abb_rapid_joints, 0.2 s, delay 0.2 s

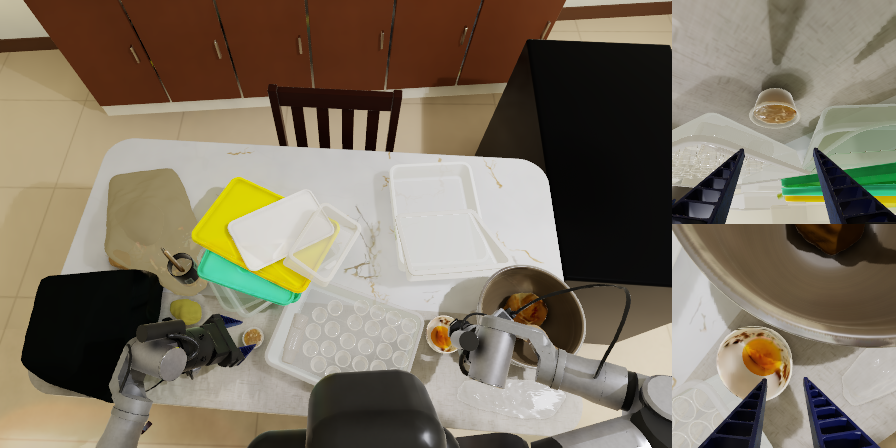R joints -32 -88 43 -142 -55 74 34, 270 -297 99, 26 -12 -96, -80 -58 -15, 36. L joints 2 53 3 -116 77 69 -46, 333 244 74, 29 -46 -84, 86 52 1, 68. Camera 72 7 1215, 44 -1 -90, -6 -100 -2
T_ROB_R: MoveAbsJ [-31.5,-88.0,43.2,-141.6,-55.4,74.4,34.0], vmax, fine, tool0;
T_ROB_R: g_MoveTo 35.6;
T_ROB_L: MoveAbsJ [1.8,53.4,2.5,-115.7,76.5,69.1,-46.4], vmax, fine, tool0;
T_ROB_L: g_MoveTo 68.1;

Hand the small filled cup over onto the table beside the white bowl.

T_ROB_R: MoveAbsJ [-40.3,-88.5,40.2,-141.9,-70.7,75.4,10.9], vmax, fine, tool0;
T_ROB_R: g_MoveTo 67.5;
T_ROB_L: MoveAbsJ [3.4,48.7,-1.5,-112.2,70.6,64.3,-45.9], vmax, fine, tool0;
T_ROB_L: g_MoveTo 68.5;
